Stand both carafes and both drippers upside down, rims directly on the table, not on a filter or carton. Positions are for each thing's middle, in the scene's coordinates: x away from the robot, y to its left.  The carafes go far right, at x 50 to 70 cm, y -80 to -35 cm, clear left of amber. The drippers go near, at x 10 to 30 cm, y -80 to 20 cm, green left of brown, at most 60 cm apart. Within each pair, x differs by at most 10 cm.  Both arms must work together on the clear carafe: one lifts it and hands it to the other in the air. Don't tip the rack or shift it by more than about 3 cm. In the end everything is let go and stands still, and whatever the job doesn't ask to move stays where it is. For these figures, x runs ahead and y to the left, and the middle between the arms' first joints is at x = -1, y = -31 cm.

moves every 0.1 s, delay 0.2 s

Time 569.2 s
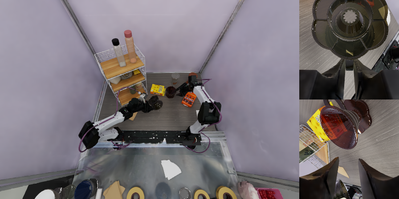C561 R559708384467584543553554435038 L501701343578542547563453438013

R497511492495500501500 L472539514517504533490
R497508492496500501500 L478537511512504525490
R497508492496500501500 L482538506508503520490
R497508492496500501500 L486540499502502514490
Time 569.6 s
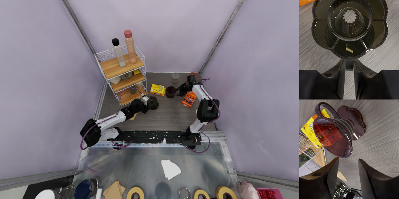C561 R560712385470586541554551433038 L494710348565553555570488429013

R497508492496500502500 L489540494497501509490
R497508492496500502500 L493530493496501505490
R498507492496500501500 L496522494497501503490
R499506494497500501500 L497515495498501502490
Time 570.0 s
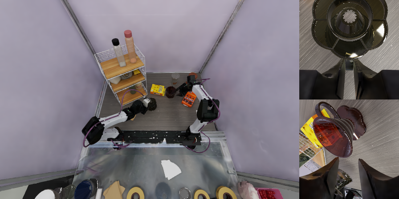C561 R560712385470586541554550433038 L491719349559558556569499428013

R498503496 L497514495498501502490
R499503496 L496515494497500503490
R499502497 L495516493496500504490
R499501498 L495515494496500504490
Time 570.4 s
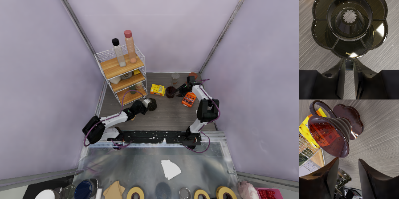C561 R560714384470587539554549432038 L491719349560557557569500428013

L497510495497500503490
L498507496
L498504497
L498503498
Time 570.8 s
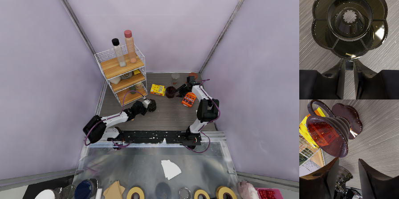C561 R560714384470587539554549431038 L490722348558559555569500428013

L498502499
L498502499
hold
hold
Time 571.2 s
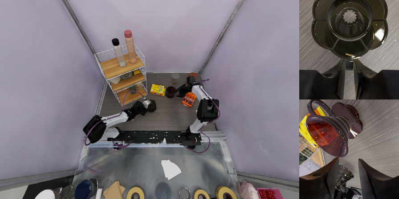C561 R560714383469587538553549431038 L490723348558560555569500427013

hold
hold
R496504511502497500500 L502505502501500498490
R491510521504494501500 L504510504502500497490
R490519524503495500500 L504516504502500497490
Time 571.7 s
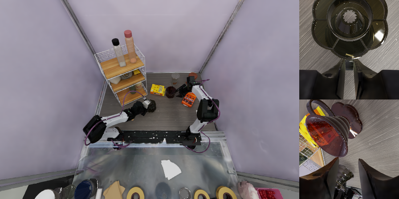C561 R560714383469587538553549431038 L490723348557561555569500428013

R490520528505497499500 L505515505503500497490
R492513525506498499500 L505509505503500496490
R493507523507499499500 L503510503502500497490
R497500519507500499500 L501509501
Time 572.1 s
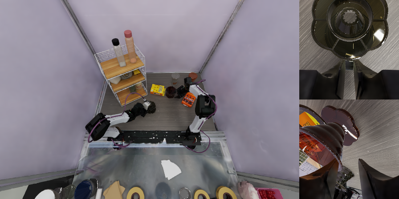C561 R557724385467589531555545430038 L489730347557562554569500428013

R499495516507500499500 L498510499499500501490
R501490514507500499500 L497508498
R503488513506500499500 L497507497497500502490
R503488512506500499462 L497507497497500502537
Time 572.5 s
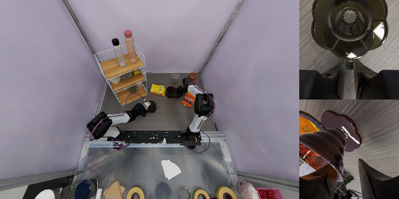C561 R555727387467589532556546431038 L491730349559558556569500428013

R503488512506500499462 L497507497497500502538
R503489512506500499477 L497507497497500502533
R505495505503500497492 L497505497
R505495506503500498492 L498504498
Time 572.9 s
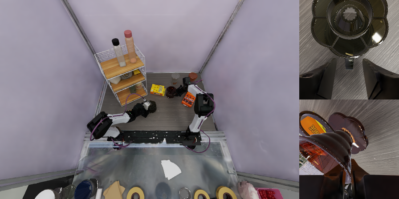C561 R555725389465587534555548432009 L491731348559559556569500428048

R504494506503500498492 L499502499
R503494505503500499492
R502483503502499499492 L493501492498500502500
R502471500501498499492 L486501486496500505500
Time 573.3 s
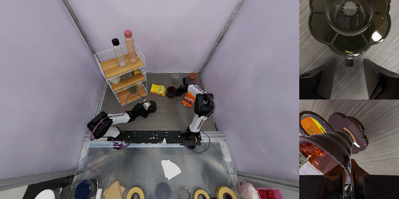C561 R555726389467588534556547432009 L490732348558561555569500428050

R503461500507495498492 L480490480496500503500
R504456499512492496492 L478478478496500501500
R506454491521486493492 L481473475492500499500
R508450486529482491492 L485476471486500498500
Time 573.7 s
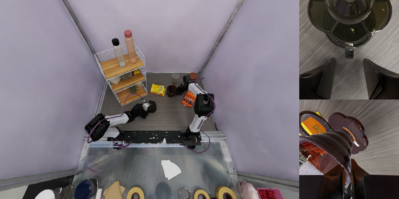C561 R556720390467588535559548435009 L487730345556563553569500428050

R507454478534477488492 L495478473476498498500
R506461473537475486492 L504472477469496496500
R502468475538473485492 L515461482465495493500
R499471477539473485492 L519457483461494492500
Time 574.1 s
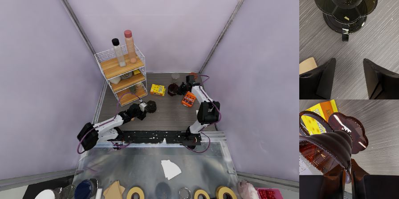C561 R557707383468581549573554458009 L483722338557568547570490429050

R494471480540472486492 L520452483459494492500
R491470481540472486492 L521447482459495492500
R487468482541472487492 L522440482459495491500
R483468483541471487492 L523436482459495490500
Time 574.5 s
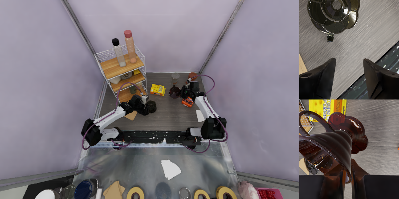C561 R559701373465568564586550494009 L489708338559576527573464442050

R479469482542471487492 L522435484459494490500
R477470482542471486492 L522435487459494490500
R476472481542471486492 L521437492459494490500
R475471481542472486492 L521439497460494490500
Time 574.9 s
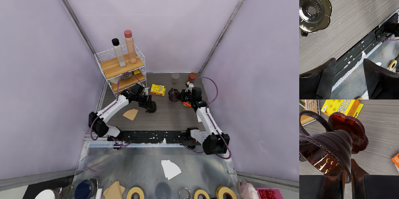C561 R556695365456550575589533530009 L498690338564576506573442464050

R475472480543473486492 L520446502463494490500
R475472479543474486492 L519452504466494489500
R476474478542476487492 L520462504473496489500
R478475479540478488492 L522469504480497489500
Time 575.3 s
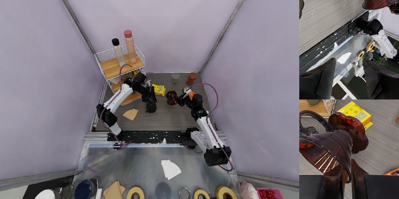C561 R551689357443531576581504559009 L506674343570570488569428491050

R480479481535481491492 L522482501488498492500
R482482483531484492492 L521492498493499494500
R487487488523488495492 L518497493496500496500
R490491491516492497492 L517501489497503496500
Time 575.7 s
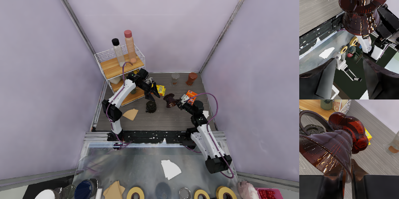C561 R545685350431514571566474570009 L512670347575563480566425509050

R494493496511495499492 L511502490497503497500
R495495498507496500492 L506499494498502497500
R495497499505497501492 L504496496499502496500
R496497499505497502492 L503496496499502497500
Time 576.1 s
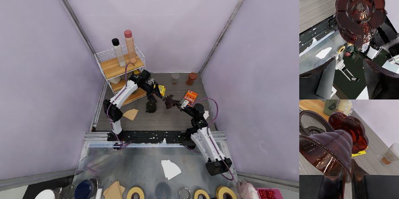C561 R544682347427508568560461570009 L515671345575562479565425510050

R496497500504497502492 L502496496499502497500
R496496500504497502492 L502496496499502497500
R497495500504498502492 L502495496499502497500
R498495501503499501492 L502496496499502497500
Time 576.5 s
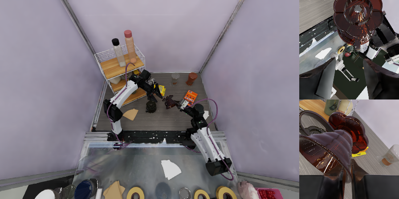C561 R543683347426507567559460570009 L516671345576562479565425511050

R499497501 L501497497
L500498497
L500499498
hold
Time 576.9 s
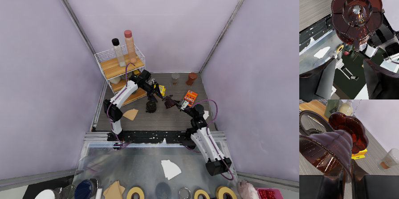C561 R543681347425504566558458569009 L516670344577560477563423511050

hold
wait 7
L510498497501496501500
L521498494502493503500
L532504489501493504500
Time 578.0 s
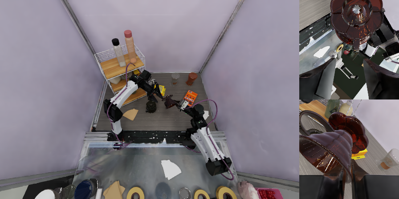C561 R542681347425504565558458570009 L517670344577560477563423511050

L537511490501493504500
L528516495500494504500
L519517500500495503500
L510511506501495502500
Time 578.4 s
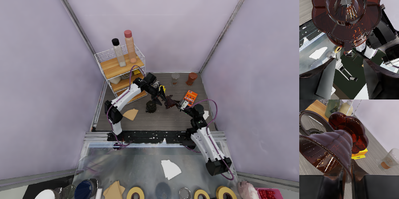C561 R542682347425505565558458570009 L525671337576561476564424511050

L506508508501496502500
L503505510501496502500
L502504509501496502500
L502504508501496502500
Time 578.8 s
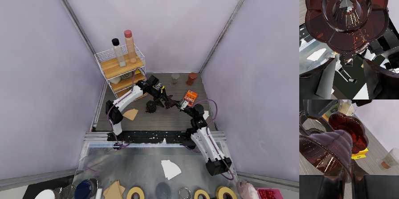C561 R542682347425505565558459570009 L528674335576561476564425512050

L502505508501496502500
L502504507501497502500
L501504506
L501503504
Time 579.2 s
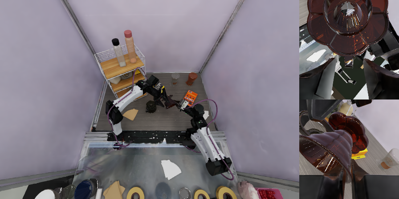C561 R542681347425504565558458570009 L529674336576561478565425513050

L501502503
L501502502
L501501501
hold
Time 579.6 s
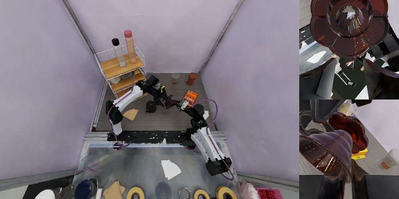C561 R542681347425504565558458570009 L529674337575563480565425513050

hold
hold
L500498500
hold
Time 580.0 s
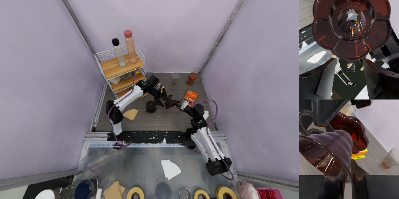C561 R542681347425504565558459570009 L529675337575563479566426514050

hold
hold
L500499499500500500460
L500499499500500500460
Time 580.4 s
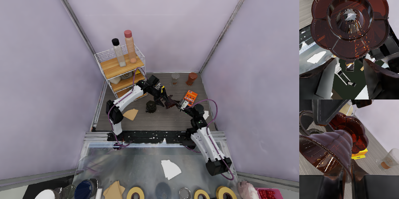C561 R542681347425504565558459570009 L529675337575563480566426513050

L500499499500500500462
L499499500500500500487
L499500500500500500488
L500500500500500500488
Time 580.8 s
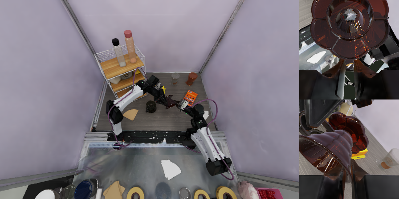C561 R542681347425505565558459570009 L529675337575563480566426513013

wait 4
R500500500501500500530
R500500500500500500530
R500500500500500500526
hold
hold
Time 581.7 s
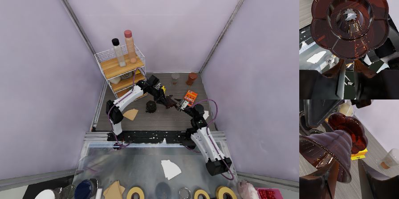C561 R542681347425504566558458570038 L529675337575563480566426514013

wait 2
R504504490498497499500 L490504507501501501490
R507507480497493499500 L480508513502502502490
R516510471496492498500 L478512521510503502490
R521513465494492498500 L479513527517503501490
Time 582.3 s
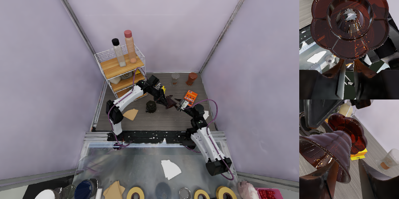C561 R543681347424504565558459570039 L528675338575563479566426513013

R520518464491492496500 L487521525527505503490
R515521465487491494500 L494530522534506506490
R511519470486491494500 L499540522540506510490
R508513474487491495500 L502543522544505512490
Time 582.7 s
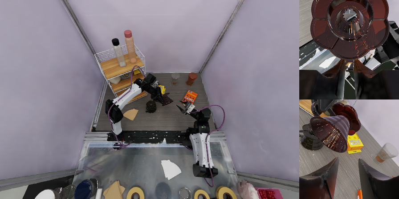C561 R552680340426505567559456568039 L523680345572568487568427501013

R505511479489492497500 L509536519547505512490
R502510481490493499500 L513530521549504511490
R498509481492493500500 L516524522551502509490
R496506481493494501500 L517520523551501508490
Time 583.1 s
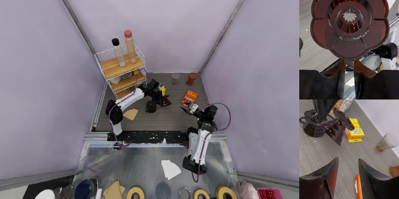C561 R559680337428518567555456571039 L524696348562579507577442473013

R494504485495495503500 L517519521550500508490
R494503488496496504500 L517516520550500507490
R492502489497496505500 L514513516547500505490
R493500491498497506500 L511512512543500504490
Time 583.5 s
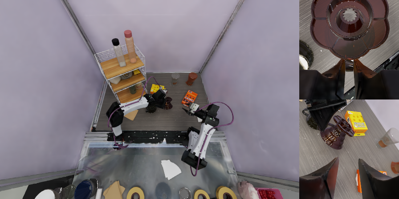C561 R561681335428525564551457574039 L529710347553577534579468447013

R493500493497497507500 L507511510534499502490
R493500493497498507500 L505513509527498500490
R492499493497498508500 L500516509516497500490
R492498494498498508500 L495521508508496500490
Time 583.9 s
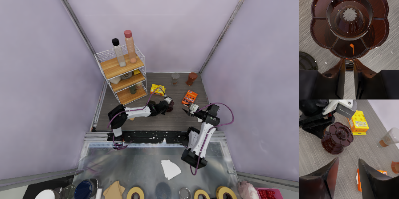C561 R561681334427527564550456575039 L532718345551566554576494435013

R493498494498498507500 L495514507505496500490
R494499496498498505500 L496506507504496498490
R496500497498499504500 L497501506504497498490
R498500499 L497499506504497498490
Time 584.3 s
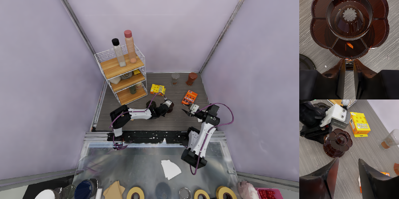C561 R560681333426524562550459576039 L532724345550564558576500435013

L496501505504497499490
L495501505504497499490
L495501505503497500490
R500502500 L497498504502498500490
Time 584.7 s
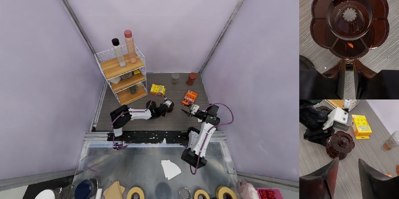C561 R559680333425523562551460576039 L532724346551562559576499435013

R500502500 L500496503
R501502500 L501497501
R501502501 L501498500
R501502500 L501498500
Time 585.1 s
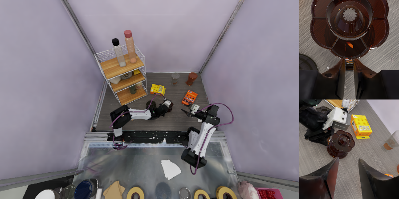C561 R559680333425522562551461577039 L531725347549561562578501437013

hold
hold
hold
hold
hold
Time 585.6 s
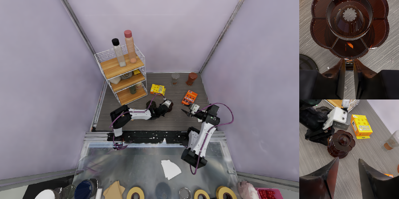C561 R559681333425523562551462577039 L531725347549561562578501437013

hold
hold
hold
hold
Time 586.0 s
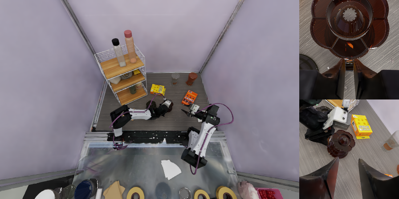C561 R559681333424523561551461577039 L531725347549561562578501437013

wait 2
L502505500501500498490
L504512501
L503518501
L500526500
L496530498
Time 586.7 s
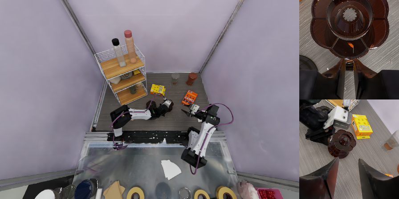C561 R559681333425523562551461577039 L532724347550560562578500437013

L493531497499500502490
L494523498
L495518498499500502490
L496512498
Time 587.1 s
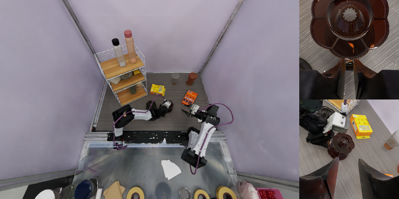C561 R559681333425523562551461577039 L532729347550560562578500437013

L496509498
L496510498499500502538
L496510498499500502538
L496510498499500502533
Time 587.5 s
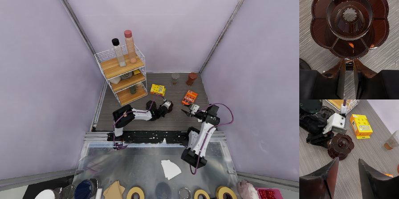C561 R559681333425523562551461577039 L532730347550560563578500437015

L496510498
L496510498
L496510498
L496510499
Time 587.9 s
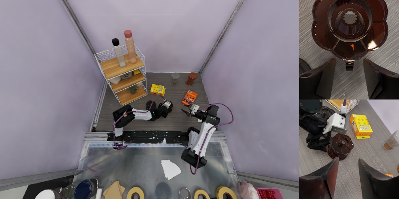C561 R559681333425523562551461577039 L532730347551559563578500437050

L488506492498499503500
L480502485498498505500
L473490476498498505500
L471473470499498504500
L478451473500499500500
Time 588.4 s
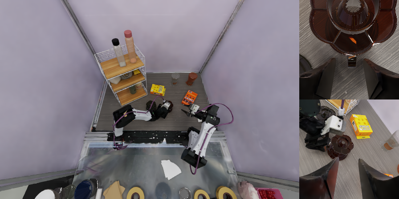C561 R559681333425523562551461577039 L529733345548562562578502437050

L483440479500499498500
L485445490
L489450497500497501500
L497458501500498500500
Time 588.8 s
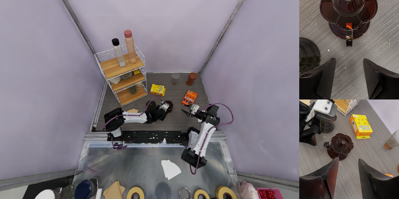C561 R559681333425523562551461577039 L524720338550562561577502436050

L500465501501498499500
L498476500
L497482499
L498484499
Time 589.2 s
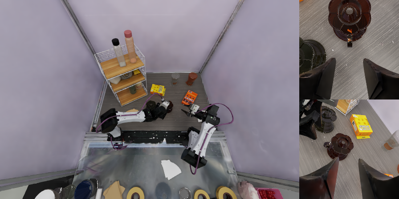C561 R559681333425523562551461577039 L524711338549561562577502436050

L499483500
L500482500501499497500
L500482500501499497500
L501483500501499496500
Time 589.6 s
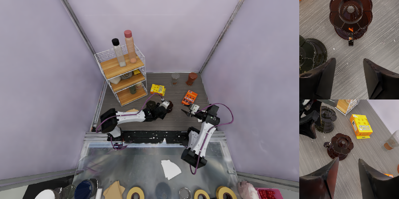C561 R559681333425523562551461577039 L523711338548563561577503436050

L501488500
L500496499
hold
L500503500
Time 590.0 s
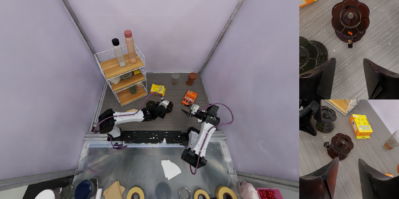C561 R559681333425523562551461577039 L524706338550560563578501437050

L500503500
L501502500
L500502500
L501502500
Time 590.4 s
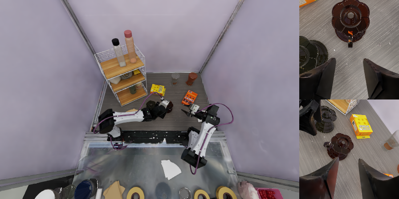C561 R559681333425523562551461577039 L523706338550560563578501437050

L500502500
L501502500
L500502500
L500502500
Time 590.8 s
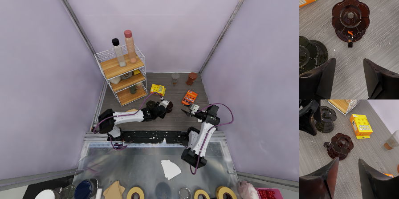C561 R559681333425523562551461577039 L523706338550560563578501437050

L501502500
L500502500
hold
hold
